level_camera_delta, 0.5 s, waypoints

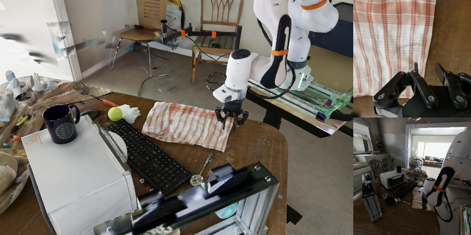R 235 751 923, 0 100 0, 96 0 -28, 42. Camera 791, 1 60 80, 100 -1 0

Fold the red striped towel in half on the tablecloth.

R498528500500500500499
